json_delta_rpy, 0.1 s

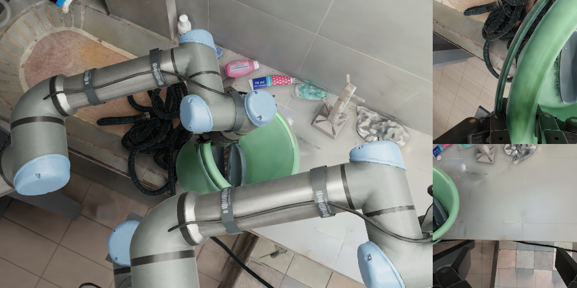R 269 -820 595, 25 6 -97, 0 -100 -6, 87. L 312 -347 339, -18 37 -91, 39 -83 -41, 25. Camera 23 -497 1535, 24 9 -97, 42 -91 2

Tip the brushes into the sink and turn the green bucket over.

{"left": {"position": {"x": -0.8, "y": 5.3, "z": 1.8}, "rotation": {"roll": 0.7, "pitch": 0.4, "yaw": 0.4}, "grip": 0.00}}
